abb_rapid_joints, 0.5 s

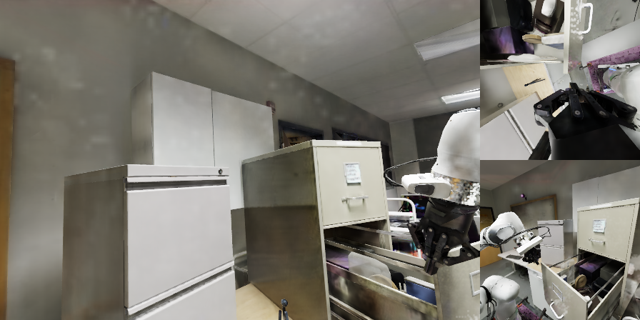R joints 9 -86 -15 -150 -26 85 -71, 185 -135 411, 33 -15 -93, -87 34 -36, 0. Camera 70 536 620, 73 -68 10, -68 -73 -5
MoveAbsJ [8.7,-85.8,-15.3,-150.1,-26.0,85.1,-70.5], vmax, fine, tool0;
g_MoveTo 0.0;

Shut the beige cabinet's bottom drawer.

MoveAbsJ [3.9,-91.4,-24.8,-147.2,-32.8,81.2,-82.9], vmax, fine, tool0;
